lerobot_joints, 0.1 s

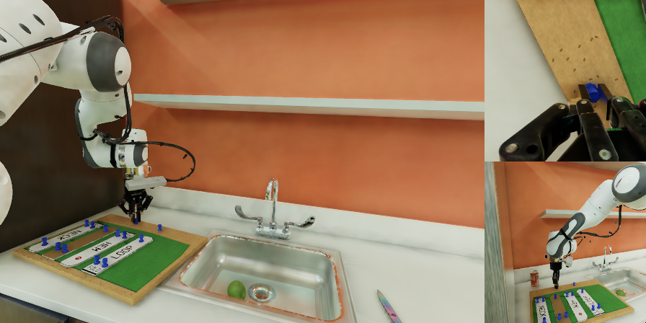R joints 14 43 9 -94 -9 137 -38, 637 261 149, 1 1 -100, -89 45 0, 12. Camera -78 -368 532, 95 28 -16, 29 -96 5
{"j1.pos": 13.8, "j2.pos": 43.1, "j3.pos": 9.5, "j4.pos": -94.2, "j5.pos": -8.8, "j6.pos": 137.1, "j7.pos": -38.2, "grip.pos": 15}

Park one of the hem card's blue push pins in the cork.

{"j1.pos": 13.8, "j2.pos": 43.1, "j3.pos": 9.5, "j4.pos": -94.2, "j5.pos": -8.8, "j6.pos": 137.1, "j7.pos": -38.1, "grip.pos": 5}
